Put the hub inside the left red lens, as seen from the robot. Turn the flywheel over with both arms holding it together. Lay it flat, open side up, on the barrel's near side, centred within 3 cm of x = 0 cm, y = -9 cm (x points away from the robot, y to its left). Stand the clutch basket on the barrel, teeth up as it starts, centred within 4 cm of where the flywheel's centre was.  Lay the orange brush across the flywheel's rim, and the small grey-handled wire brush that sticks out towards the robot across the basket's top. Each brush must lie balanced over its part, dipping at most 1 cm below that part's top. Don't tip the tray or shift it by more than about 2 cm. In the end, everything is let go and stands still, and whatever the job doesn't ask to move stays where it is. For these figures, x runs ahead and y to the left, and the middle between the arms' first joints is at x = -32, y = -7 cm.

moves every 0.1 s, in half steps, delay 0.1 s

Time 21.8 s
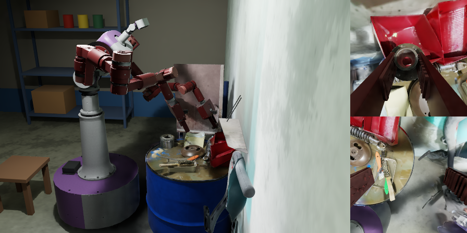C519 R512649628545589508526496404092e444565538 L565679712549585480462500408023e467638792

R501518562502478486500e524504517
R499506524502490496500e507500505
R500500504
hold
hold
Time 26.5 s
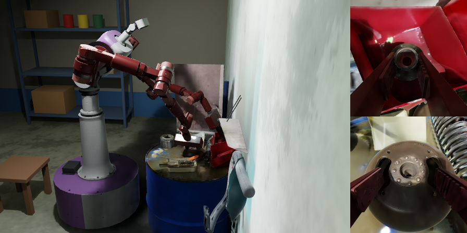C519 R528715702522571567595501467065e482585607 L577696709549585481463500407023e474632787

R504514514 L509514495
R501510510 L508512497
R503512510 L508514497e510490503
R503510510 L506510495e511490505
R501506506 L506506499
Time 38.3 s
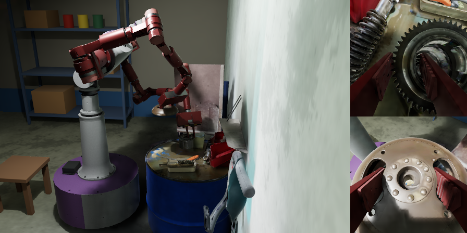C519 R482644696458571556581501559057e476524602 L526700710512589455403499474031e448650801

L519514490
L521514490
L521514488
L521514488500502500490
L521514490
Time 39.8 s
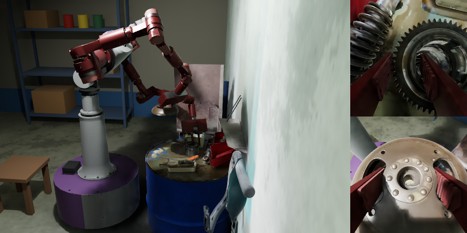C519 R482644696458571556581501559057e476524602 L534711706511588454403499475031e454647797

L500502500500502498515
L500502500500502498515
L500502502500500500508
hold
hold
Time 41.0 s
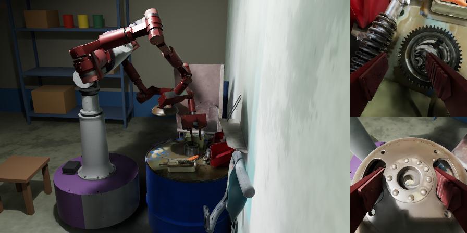C519 R482644696458571556581501559057e476524602 L534702709512588454403501476046e453647801

L485452530494502499495
L474436539485502496495
L465440544477502495495
L459446545471504495495
L466464536477502497500
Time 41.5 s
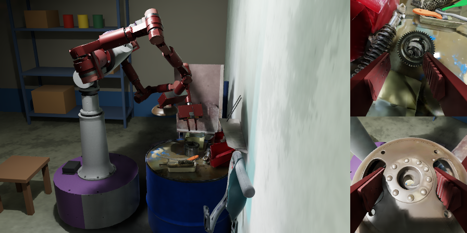C519 R482644696458571556581501559057e476524602 L527687718513580442402501478039e446650812

L477476525486502498500
L489488511492502499500
L498500504
hold
hold
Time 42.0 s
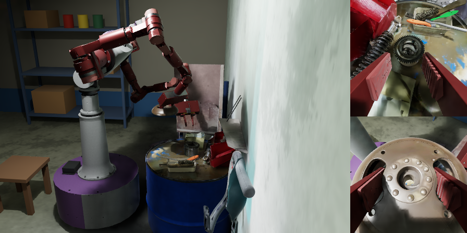C519 R482644696458571556581501559057e476524602 L523683722514574434402500480038e438652819

L496502498500498502500e498502498
L483508494495494513500e494502497
L466518486489490527500e489504495
L451524477486488540500e487506491
L436524471484484550500e483508488
L426520466481480561500e474510487
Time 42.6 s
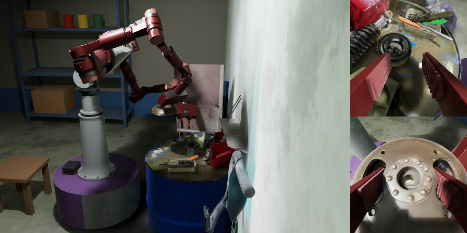C519 R482644696458571556581501559057e476524602 L515687719502570429407475472038e436653817

L417516463478478569500e472510483
L413508460477478577500e468510482
L411494458476478585500e467510480
L415480457474478590500e463510480
L421468461475480596500e461508478
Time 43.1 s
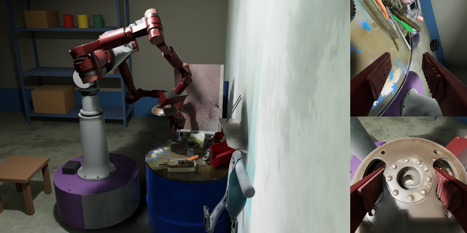C519 R482644696458571556581501559057e476524602 L492688708476544413457415469038e428655813

L432456466473484598500e461508476
L446446472471486598500e459506477
L462440482473488596500e459506479
L475438493471492594500e459504479
L488442503468494590500e461504478
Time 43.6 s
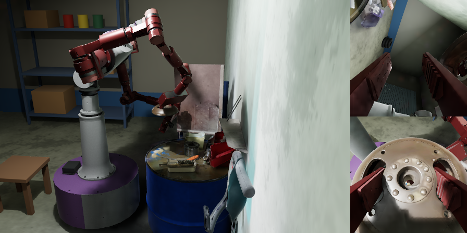C519 R482644696458571556581501559057e476524602 L477675701472492404549413493038e418657807

L501448512469496584500e463502478
L510456519468500576500e467500480
L517462524468500568500e472500481
L521472528471500560500e472500483
L519480528475500549500e476500487
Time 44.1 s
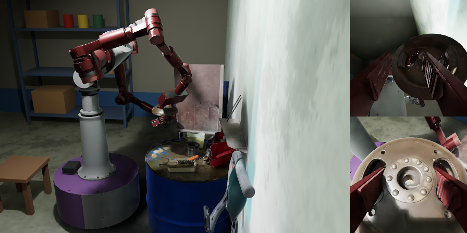C519 R482644696458571556581501559057e476524602 L479662705495451413595471511038e409658802

L517488524478500537500e483500490
L512494519483502526500e489500491
L507496511492502515500e493500495
L502498504e494500499
hold
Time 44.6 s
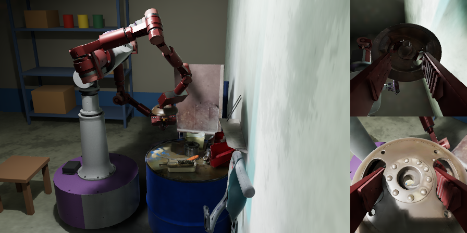C519 R482644696458571556581501559057e476524602 L482659710509439421599499512038e405658799

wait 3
L502472468
L506444433498498500500
L503452441
L504468461
L505478471e507500509
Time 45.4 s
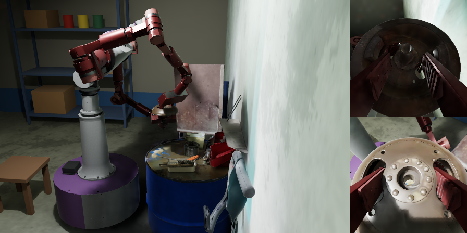C519 R482644696458571556581501559057e476524602 L483650699510438422599500513038e403657794

L503482475e510502515
L502486482
L502486484
L501492488
L501494492e508500513
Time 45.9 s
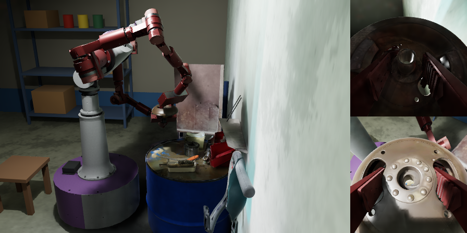C519 R482644696458571556581501559057e476524602 L483647694511438422599500513038e404657795

L502496496502500500462e508502515
L500500500502500500462
L500500500500500500476
L500500500500500500476
L500500500500500500476
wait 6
R503504490503498492490 L505504491503498492490
R508508479508494483490 L510508481508494483490
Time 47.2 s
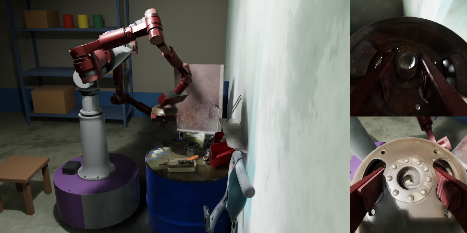C519 R482644696459571557580499560057e475524601 L483646692510439421599499513025e406657796

R511508475510494481490 L513506476508492481490
R506506481505496487490 L508504485505496487490
R506506483505496487490 L508506485507496487490e528500513
R508508479510494481490 L512508479510494481490e534500514
R509508475510494481490 L512508479510494481490
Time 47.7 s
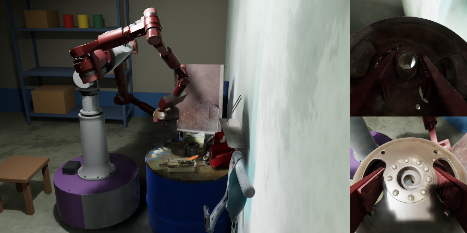C519 R484646690467573560576483563057e474524593 L486648687505443418597482518025e412657795

R506506483507496487490 L509504487507496489490
R504506483507496487490 L507504487507496487490
R505508477510496483490 L508506479510494481490
R507508475512494481490 L511506477512494479490e531498510
R506504485507498487490 L507504487507498489490e524498515
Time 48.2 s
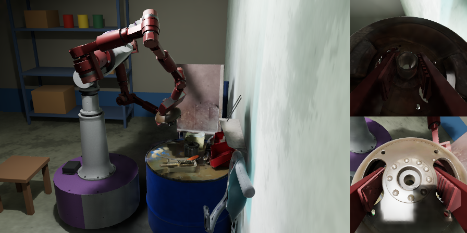C519 R486648685475572565568466564057e471526583 L488650682501450413592466520025e417657795

R504506485507498487490 L507504489507498489490
R506508479510494483490 L508506481510496481490
R507508475512496481490 L508508479512494479490
R505508475514496478490 L508506479514494478490
R503510473514496478490 L507506477514496478490
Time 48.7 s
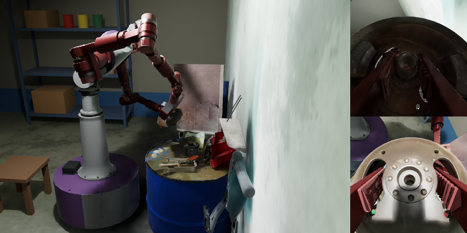C519 R488650680484569571559449563057e468531571 L490652677497459409584449520025e423657797

R505510477512496481490 L508508479512496481490
R505510477514496480490 L506508481514496480490e524496515
R503510475516498478490 L506508479516496478490e526496519
R501508478512498483490 L504506481512498481490
R501508478512498481490 L504506479512498481490
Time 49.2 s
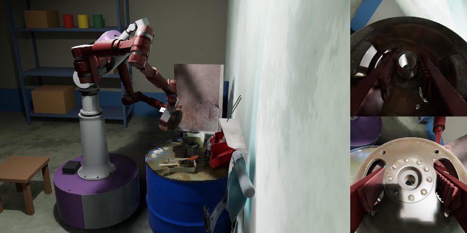C519 R489652673494561579545431557057e460543555 L492654671493472404572432515025e428656799

R503510475515498476490 L504506479516496478490
R501510478514498482490 L504504483514498482490
R499510478514500482490 L502506482514498480490
R499510476515498476490 L502506480515498476490
R498508480512500483490 L500504484512500483490
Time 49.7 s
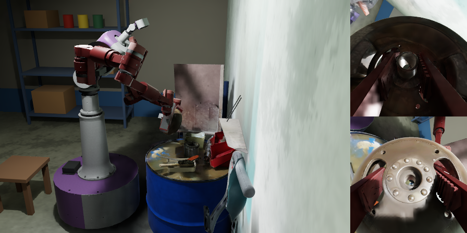C519 R489655668503550586528417548057e449558542 L492656666492487401556417506025e432655801

R498508480514500482490 L502504484514500480490
R497510476517500476490 L499506478517498476490
R498510482512500483490 L500502484512498483490
R496510482514500484490 L498502486514500480490
R496510478519500476490 L498506480519502474490
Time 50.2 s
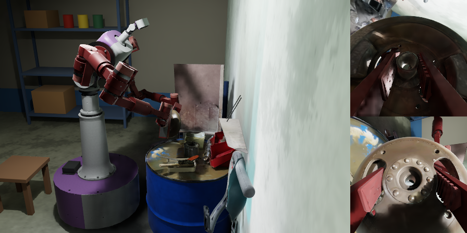C519 R489656663511537592511407536057e435574534 L492657661491502400540408495025e438653804

R494508483512502484490 L498502486512502483490
R492510483512502483490 L496502486512500481490
R492510479517502474490 L494504481517502472490
R494508487513502486490 L496502486512502483490
R494508487512502484490 L494500487512502483490
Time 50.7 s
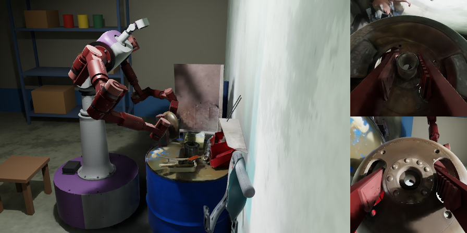C519 R487658658517520596492403522057e424588531 L491659656491518402520404481025e446650805

R490510481517504474490 L492502481517502472490
R485510478521504471490 L490502479519504470490
R486510480521504471490 L490502479521506469490
R484510482519506472490 L488502479520506467490
R484510482519506472490 L486500480518506468490
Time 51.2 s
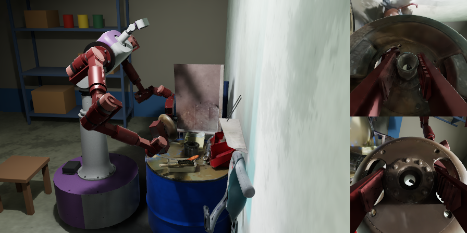C519 R485660653523498597467406506057e417601533 L488660651495536407495407464025e453647803

R482510484519506472490 L484500482519506470490
R482508486519508470490 L482500482516508468490
R480508486519508472490 L480500482516508468490
R481506488517508472490 L480498482517508470490
R487504493510504483490 L488496487508506483490
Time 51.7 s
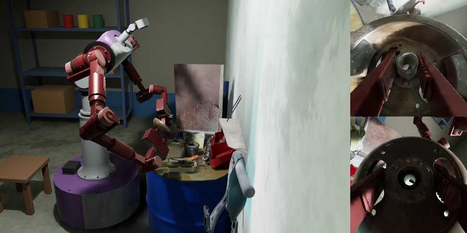C519 R480661649525474593441419493057e412614540 L483661647502553415467420450025e456646796

R487504493510506485490 L489498489508506481490
R481504490513508474490 L483500488513508472490
R485504494510504483490 L487498491508506483490
R487502495508506483490 L487496491508506481490
R481502492511510475490 L479498488511510473490
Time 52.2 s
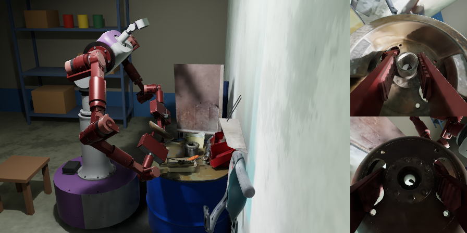C519 R477662647524460588427433490057e410623546 L480661645507560420450433445025e458644791

R483502494510506483490 L483498490508508481490
R483504496508506483490 L485498492508508481490
R481502494509508477490 L479496488509510475490e520484482
R483502496508506483490 L483498490508508481490e518486486
R483502496508508481490 L483496492506508479490
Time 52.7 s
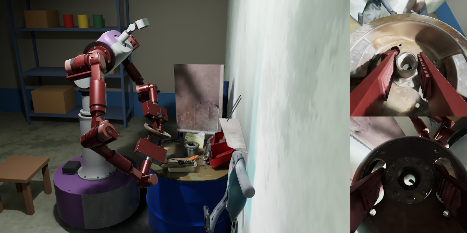C519 R472662645521448583414450491057e409630552 L475662642514565425433450445025e461641786

R479502494509510475490 L477496491507510473490
R481502496508508481490 L481498492508508479490
R484500498506508483490 L481496492506510481490
R479500496505510477490 L475496493505512475490e517486488
R479502496506508479490 L479498494506510479490
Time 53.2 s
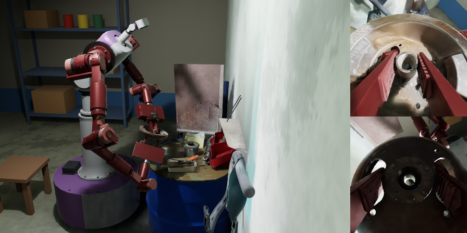C519 R467663643517438577405469496057e408636559 L469661640521566428420469448025e463639782

R480502498506508481490 L479496494506510479490
R479500496506510479490 L475496493503510475490
R479500496506508481490 L477496493504510479490
R480500498504508479490 L477496495504512479490
R480500498503510477490 L475496495503512477490
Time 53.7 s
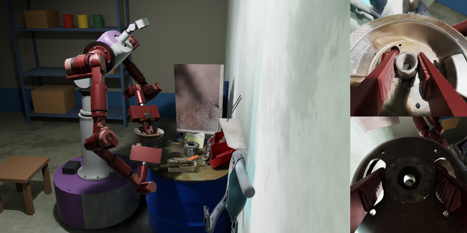C519 R462663642511432572401489504057e408640564 L463661639527565429411488455025e465637778

R478500499504510479490 L475496495503510477490
R488500499503506490490 L485496496501506488490
R496500500500500500514 L496494498
R500500500500498502509 L498492500
R500504496 L498490498
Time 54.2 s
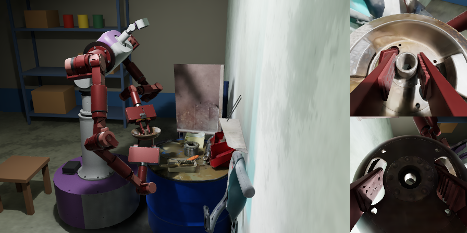C519 R459663642507429570400500509065e408642567 L460661639531563428408499460025e465636777

R499508492 L500488500e510492497
R499512490 L500488504e512492501
R499512490 L501486506
R497512492 L499488506
R497510494 L499488506
